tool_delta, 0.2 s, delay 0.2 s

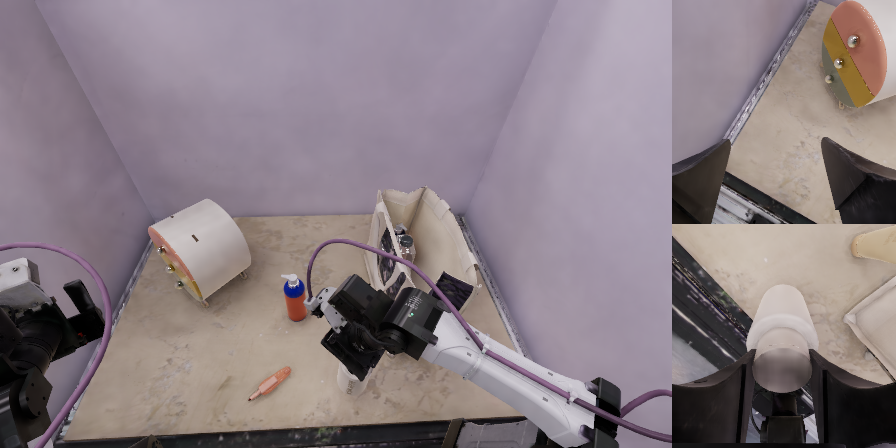R 54 639 250, -32 92 24, 58 -1 81, 46. L -455 510 253, -47 43 78, 86 0 51, 87. Camera 839, 1 71 70, 100 -2 0

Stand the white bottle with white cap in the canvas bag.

R546534386490527517455 L500500500500500500500
